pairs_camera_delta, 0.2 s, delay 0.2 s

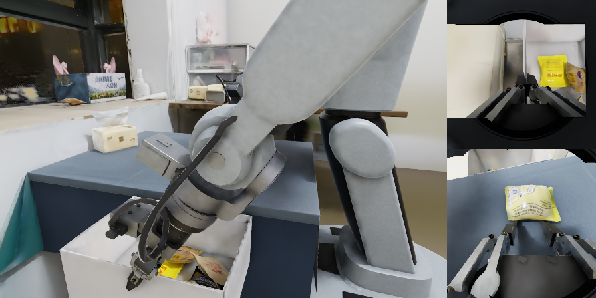R -17 46 761, -34 88 -34, -86 -15 49, 50. L -145 214 399, -54 75 38, 28 -27 92, 3. Camera 272, 0 -96 -28

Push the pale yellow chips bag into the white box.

R: position x=-36 y=+14 z=-54 rotation rx=-1.2 ry=-0.1 rz=+1.2 grip=-1 | L: position x=+0 y=+0 z=+0 rotation rx=+0.0 ry=+0.0 rz=+0.0 grip=-3
